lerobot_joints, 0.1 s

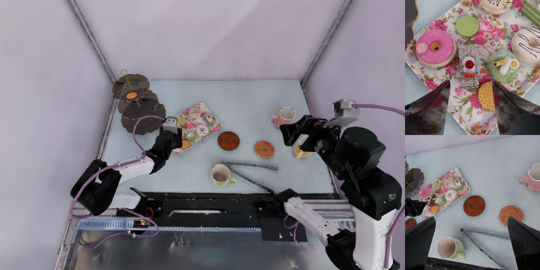R joints 25 42 93 -66 11 22, 156 -258 428, 94 20 -26, 12 -94 -31, 84. L joints -32 77 25 25 -22 -10, 329 165 90, 91 -14 -40, -15 -99 0, 48. Camera -176 9 951, 51 2 -86, 1 -100 -2
{"right_j1.pos": 24.7, "right_j2.pos": 42.3, "right_j3.pos": 92.6, "right_j4.pos": -66.1, "right_j5.pos": 11.1, "right_j6.pos": 21.8, "right_grip.pos": 100, "left_j1.pos": -32.3, "left_j2.pos": 76.5, "left_j3.pos": 25.0, "left_j4.pos": 25.2, "left_j5.pos": -21.6, "left_j6.pos": -9.7, "left_grip.pos": 58}

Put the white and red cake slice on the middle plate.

{"right_j1.pos": 24.7, "right_j2.pos": 42.3, "right_j3.pos": 92.6, "right_j4.pos": -66.1, "right_j5.pos": 11.1, "right_j6.pos": 21.8, "right_grip.pos": 100, "left_j1.pos": -31.9, "left_j2.pos": 83.2, "left_j3.pos": 22.9, "left_j4.pos": 34.2, "left_j5.pos": -22.4, "left_j6.pos": -9.3, "left_grip.pos": 58}
